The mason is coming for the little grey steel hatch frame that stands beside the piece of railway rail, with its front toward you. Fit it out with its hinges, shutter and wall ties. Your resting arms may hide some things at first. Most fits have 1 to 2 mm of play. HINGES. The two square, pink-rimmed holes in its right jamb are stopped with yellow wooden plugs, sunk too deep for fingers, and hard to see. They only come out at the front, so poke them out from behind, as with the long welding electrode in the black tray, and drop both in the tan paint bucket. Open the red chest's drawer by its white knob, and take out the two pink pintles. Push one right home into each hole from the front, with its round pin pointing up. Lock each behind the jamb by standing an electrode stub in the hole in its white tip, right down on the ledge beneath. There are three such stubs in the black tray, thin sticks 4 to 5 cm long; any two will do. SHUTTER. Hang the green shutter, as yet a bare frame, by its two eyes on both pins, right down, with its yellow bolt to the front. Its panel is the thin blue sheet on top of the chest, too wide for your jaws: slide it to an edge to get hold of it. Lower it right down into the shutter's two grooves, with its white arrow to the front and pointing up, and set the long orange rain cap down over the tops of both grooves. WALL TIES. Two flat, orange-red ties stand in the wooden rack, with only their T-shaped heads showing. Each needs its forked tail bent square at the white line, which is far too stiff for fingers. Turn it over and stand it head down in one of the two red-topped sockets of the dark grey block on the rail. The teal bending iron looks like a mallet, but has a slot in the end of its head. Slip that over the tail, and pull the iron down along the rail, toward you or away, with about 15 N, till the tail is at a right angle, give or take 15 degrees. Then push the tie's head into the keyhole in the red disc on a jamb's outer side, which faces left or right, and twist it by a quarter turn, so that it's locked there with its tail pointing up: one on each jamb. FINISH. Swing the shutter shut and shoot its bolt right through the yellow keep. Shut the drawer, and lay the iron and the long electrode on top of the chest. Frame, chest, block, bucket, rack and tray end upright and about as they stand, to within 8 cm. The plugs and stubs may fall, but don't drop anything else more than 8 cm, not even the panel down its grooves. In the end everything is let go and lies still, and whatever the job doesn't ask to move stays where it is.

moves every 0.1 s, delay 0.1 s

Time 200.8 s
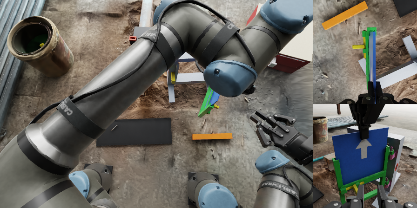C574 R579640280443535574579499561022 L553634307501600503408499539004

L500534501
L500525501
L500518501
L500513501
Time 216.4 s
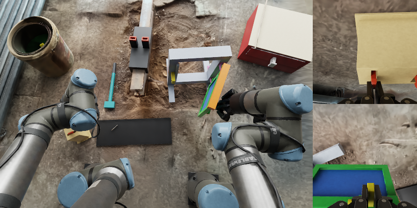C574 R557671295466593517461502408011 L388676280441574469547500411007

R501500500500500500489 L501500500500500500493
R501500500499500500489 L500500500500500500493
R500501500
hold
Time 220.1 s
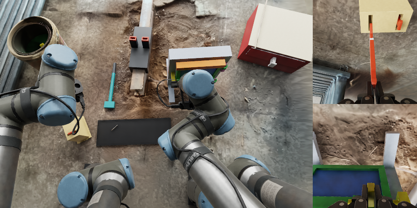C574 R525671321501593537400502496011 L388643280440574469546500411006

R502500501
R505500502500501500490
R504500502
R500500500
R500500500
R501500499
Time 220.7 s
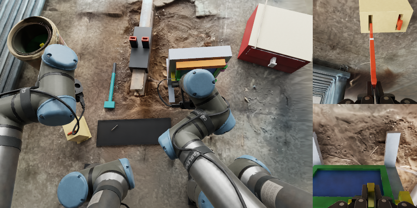C574 R526671321501593536400502497011 L388643280440574469546500411006

R502500499
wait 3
R503500501
R504500503500502500490
R502500503
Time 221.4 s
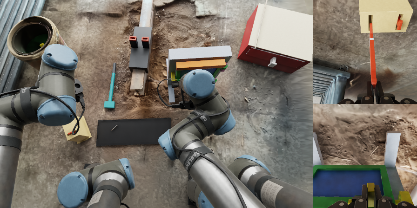C574 R526671321501593537400502497011 L388643280440574469546500411006

R500500500500500500490
R500500500
hold
hold
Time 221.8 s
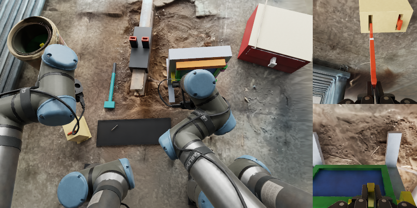C574 R527671321501593537400502497011 L388643280440574469546500411006

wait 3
R499500500
R497500500
R496500500
R495500500
R495499500
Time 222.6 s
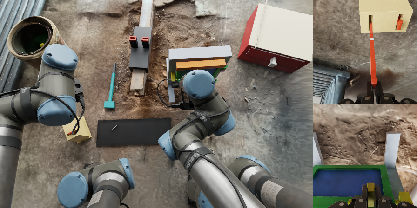C574 R526671321501593537400502497011 L388643280440574469546500411006

R493499501
R493499501
R493499501
R495499500
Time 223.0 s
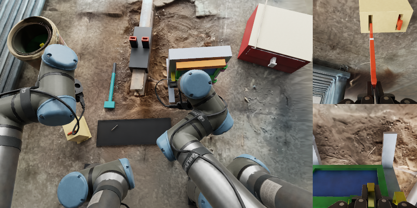C574 R524671321501593536400502497011 L388643280440574469546500411006

R496500501
R497500501
R498499501
R498499501
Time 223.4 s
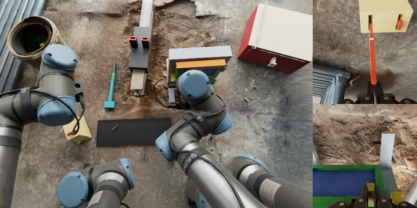C574 R523671321501593537400502497011 L388643280440574469546500411006

R498499501
R497499501
R497499500
R497500500
R497500500
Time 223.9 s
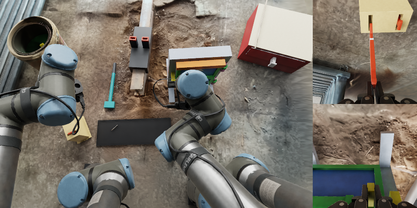C574 R522671321501593537400503497011 L388643280440574469546500411006

R500500500
hold
hold
hold
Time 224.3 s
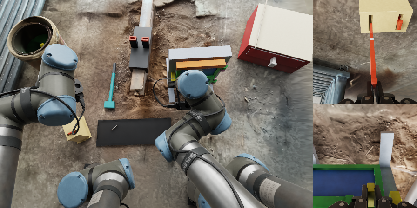C574 R522671321501593537400502497011 L388643280440574469546500411006

hold
R500500500500500500514 L508496505500502494493
R500500500500500500508 L517492510500504489493
R499489496500500500508 L535491521500508477493
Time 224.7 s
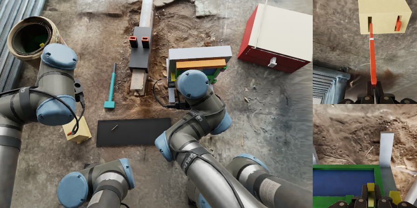C574 R522671321501593537400502497015 L390643281443576470545499411006

R500478491 L548494527501510470493
R496465486499505504504 L561498533502511462493
R494463485497509508505 L565501533503511460493
R484470489492519519505 L567501534504511459493
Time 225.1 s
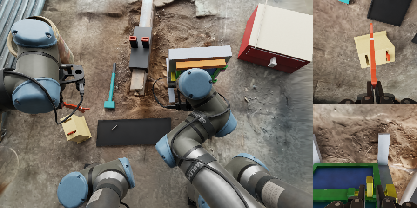C574 R522663317500593536400500500021 L408641290473594477530486406006

R478481493488526526500 L567500534505511459493
R471489499485531531500 L567497535506510459493
R468489501483531531500 L567495535507509459493
R472485503481532528500 L567492535508507459493
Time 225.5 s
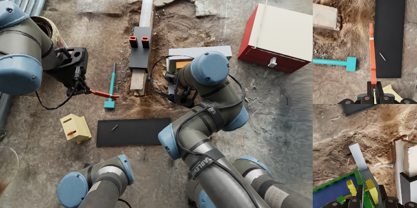C574 R513655315479595524410471533024 L432641303522596484508482402006

R478481501479534525500 L566490535509506459493
R487476501477535521500 L562488534509504461493
R492472501476536519500 L557487532509503463493
R495465505475536518500 L543490524506501472493
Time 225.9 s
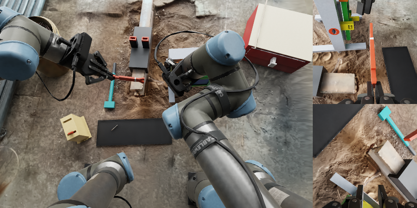C574 R505648315457590513445463575024 L456637316566575491494493400006

R495461507474535519500 L530493518504500480493
R491457509474531520500 L514497508501499491493
R486455509474528522500 L506499503500500496493
R485464507480520518500
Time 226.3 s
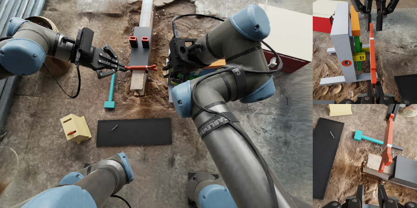C574 R502633318440580507490484598024 L466635322581558495494500400006

R487474505486513514500
R494488502494505506500
R498495501497502503500
hold
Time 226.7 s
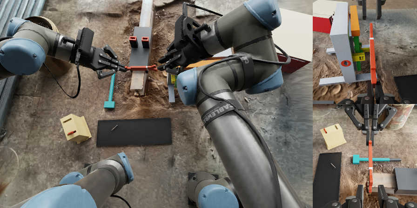C574 R498624319430571504506500600024 L466635321581558494493500400006

hold
hold
hold
R494507502500501498500
R487513503500501497500
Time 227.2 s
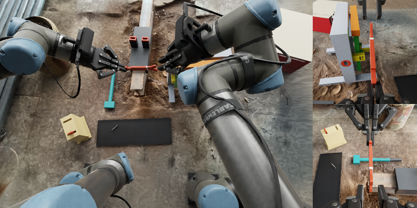C574 R498625320429571504506500600024 L466635322581558494493499400006

R483517502500501497500
R485517501
R487515501
R488515501
